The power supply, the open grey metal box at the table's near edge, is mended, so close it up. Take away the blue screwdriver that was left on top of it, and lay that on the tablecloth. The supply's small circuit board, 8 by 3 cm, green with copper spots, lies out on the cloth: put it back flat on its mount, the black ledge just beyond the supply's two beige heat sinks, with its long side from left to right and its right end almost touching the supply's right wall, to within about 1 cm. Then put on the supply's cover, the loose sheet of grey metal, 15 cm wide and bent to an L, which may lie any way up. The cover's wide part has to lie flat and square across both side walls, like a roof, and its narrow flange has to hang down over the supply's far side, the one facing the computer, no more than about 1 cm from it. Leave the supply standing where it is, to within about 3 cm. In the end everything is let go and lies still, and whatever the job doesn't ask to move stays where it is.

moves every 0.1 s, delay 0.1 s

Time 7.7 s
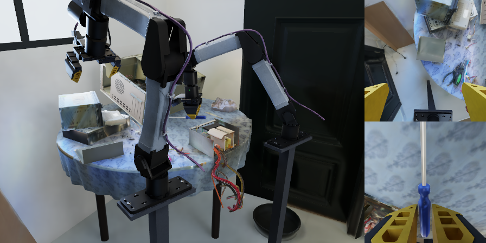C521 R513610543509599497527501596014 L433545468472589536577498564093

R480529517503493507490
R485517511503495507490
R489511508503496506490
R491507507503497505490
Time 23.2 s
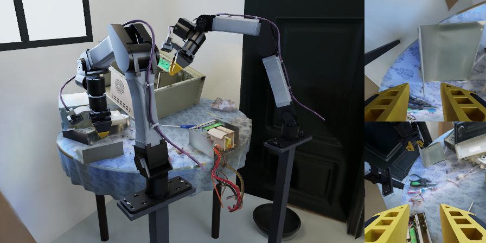C521 R490553528443566452469536588036 L431597479498600502449497586036

R493480498495500507500 L506506497498497497500
R493481498496499507500 L506505497498498497500
R493482498496499507500 L505505496498498497500
R494484499497499506500 L505505497498499497500
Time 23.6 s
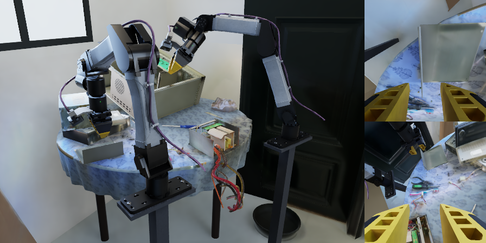C521 R489551528441563451468538587036 L432598479498600502447497585036

R496490499498500504500 L504504497498499497500
R498495499 L503503498
L503501497
L503500498
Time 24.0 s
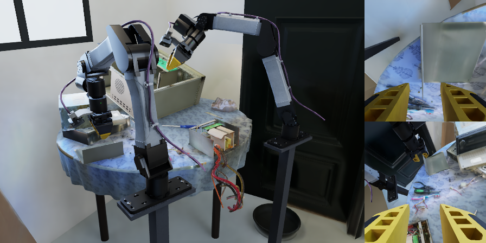C521 R488548528438560449466538586036 L432599479500600501446499584036

L502499498
L502499497
R501502500 L502499497
R501502500 L502499498
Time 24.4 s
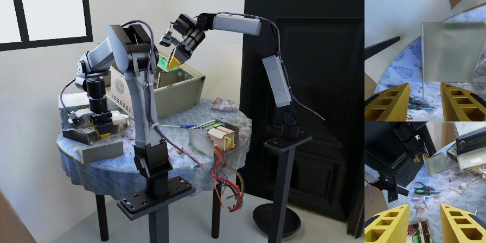C521 R488548528438560449466538586036 L433599479500600501446500584036

hold
hold
R501501500
R501501500
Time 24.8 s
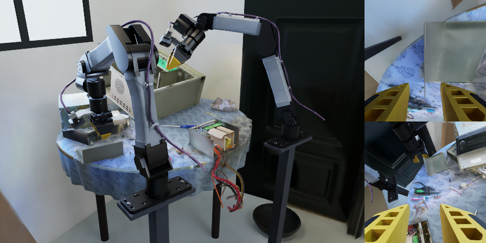C521 R488548528438560449466538586036 L433599478501600500446501584036

hold
L499509500
L499517500500501501500
L499522500
L496522504
L493519506502501503500
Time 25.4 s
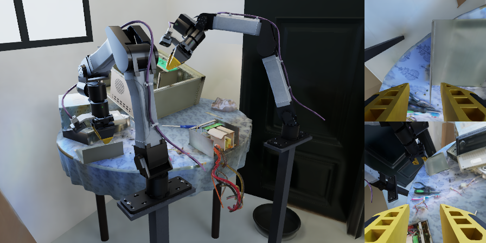C521 R488548528438560449466538586036 L435604476504600497446505584036

L492516507502501503500
L492514507502501503500
L492513507502501503500
L493513506502501503500
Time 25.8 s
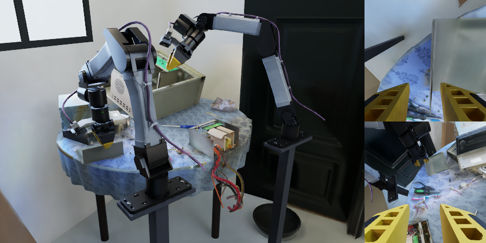C521 R488548528438560449466538586036 L435608477504600497446505584036

L494513505502501503500
L494511505502501503500
L494508505502501503500
L493506506503501503500
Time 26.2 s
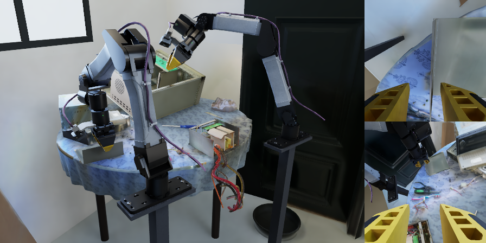C521 R488548528438560449466538586036 L434610477504600497446505584036

L494505505502501503500
L495505505502501503500
L495504504502501503500
L495504504502501503500
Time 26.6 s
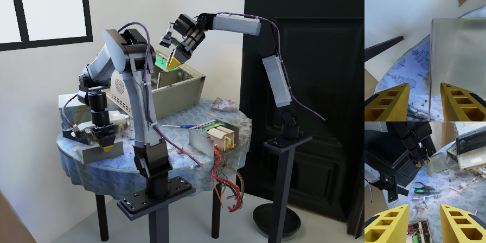C521 R488548528438560449466538586036 L434610477503600497446504584036

L495503504
L496502503
L497501502
hold
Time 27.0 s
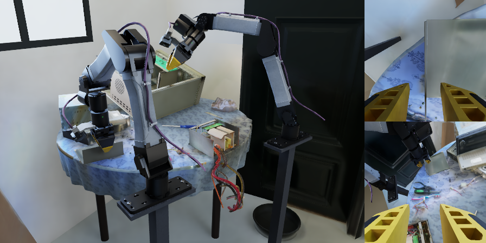C521 R488548528438560449467538586036 L433611478501600499446501584036

hold
hold
hold
L500500498499501500463
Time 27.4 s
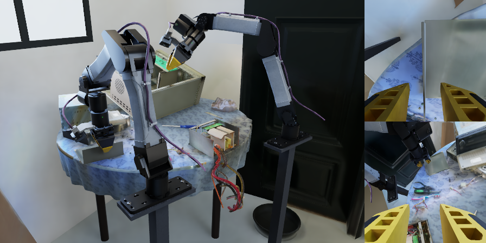C521 R488548528438560449467538586036 L433611478501600499447501585036

L500500499499500500463
L500500499499500500485
hold
hold
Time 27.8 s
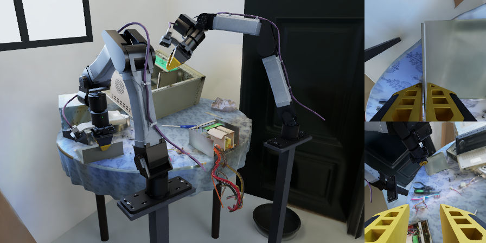C521 R488548528438560449467538586036 L433611478501600499447501585002

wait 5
L502486497
L504473495
L514452498505502504499
L523432503512505508499
L534422515524509515499
L541423523532512520499
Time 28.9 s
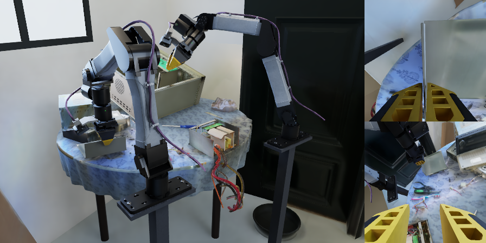C521 R488548528438560449467538586036 L438598478495600504453494588002

L547440525535513521499
L545454530536512522499
L539462537540511523499
L534461544544511525499
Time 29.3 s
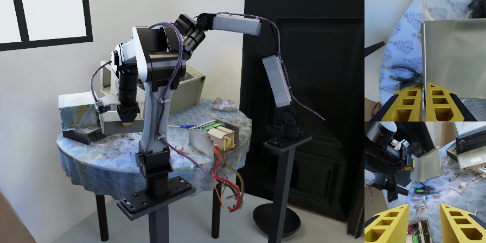C521 R488549528438560449467538586036 L458588481481594530474466590002

L532462548548510525499
L531461551551510525499
L527462551551508522499
L524460550550506519499
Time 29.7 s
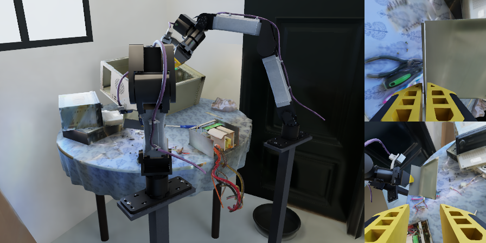C521 R488549528438560449467538586036 L472592488471577558504441581002

L516453546547503514499
L511447541543501510499
L504443535537499505499
L500445529531498502499
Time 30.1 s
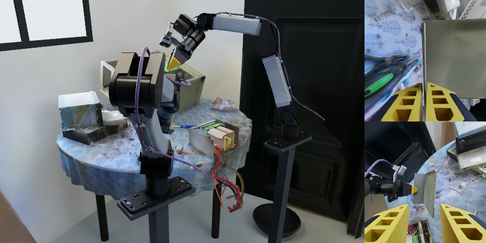C521 R488549528438560449467538586036 L477593494467558574518427566002

L499452523526498500499
L499458518522499499499
L500462516519499499499
L501463515518500499499
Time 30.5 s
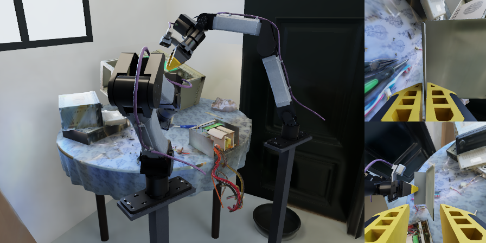C521 R488549528438560449467538586036 L477590497465553578518423561002

L501464514518500499499
L501467513516500498499
L502472511514500498499
L502480509511500498499
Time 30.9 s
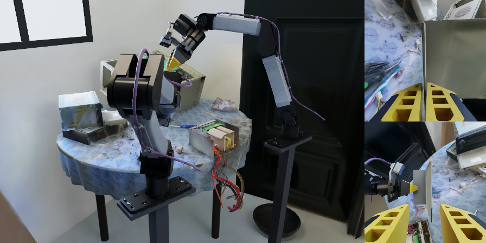C521 R488549528438560449467538586036 L477584498465545582518418554002

L501486507507500498499
L501490505505500499499
L501495502
L501496501
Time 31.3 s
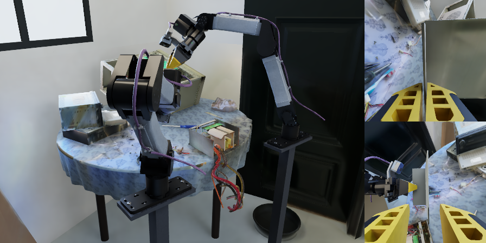C521 R488549528438560449467538586036 L477581500465541584518414549002

hold
hold
hold
hold
R492509494500499499486
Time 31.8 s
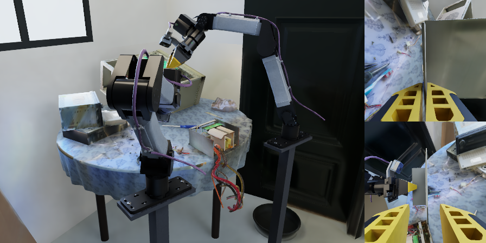C521 R488549528438560449467538586036 L477581500465540585518414548002

R484516489500499499486
R479521488500499499492
R479518489
R477519492
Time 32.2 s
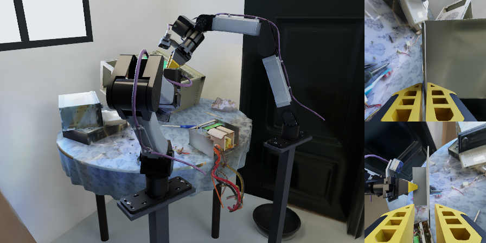C521 R487550524440561448466538586022 L477581500465540585518414548002

R476521496
R476523496
R476522495500500499500
R478520496
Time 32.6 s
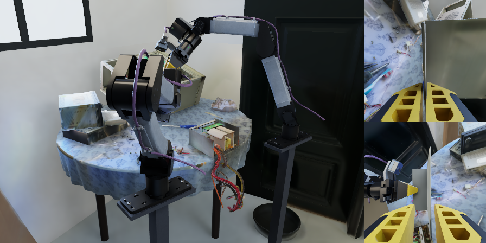C521 R484553523440561448466539586022 L477581500465540585518414548002

R479518497
R479514497
R479512496
R480512496
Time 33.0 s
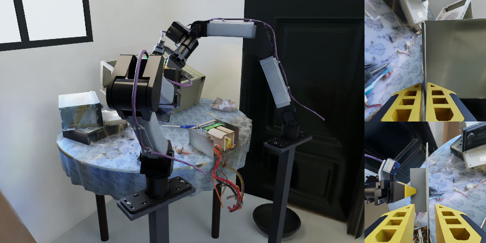C521 R482556522441562448466539586022 L477581500465540585518414548002

R481512498
R483512499
R485511500
R485509500
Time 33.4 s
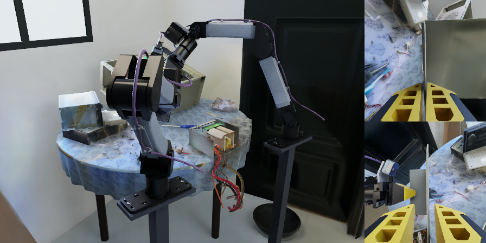C521 R481557521441562449466539586022 L477581500465540585518414548002

R486509499
R486509499
R488508500
R492503500
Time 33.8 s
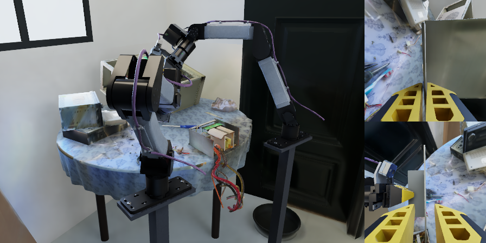C521 R479560521441562448466539586022 L477581500465540585518414548002

R496498501
R498495500
R499496500
R500496500
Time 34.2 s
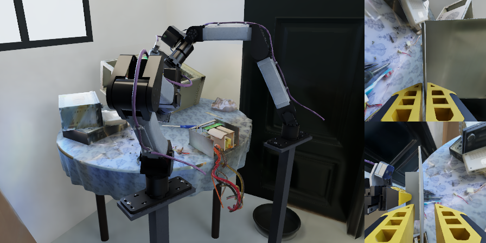C521 R477560521441562449466539586022 L477581500465540585518414548002

R500497500
R500498499
hold
hold
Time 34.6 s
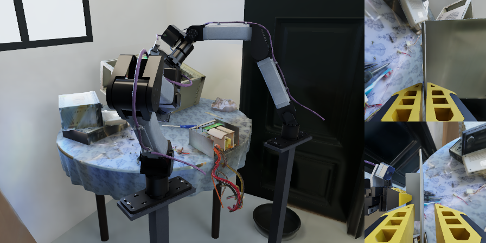C521 R477559521440561449466538586022 L477581500465540585518414548002

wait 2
R501500499500500499478
R501500497500500499478
R502500497500500499494
R501502500
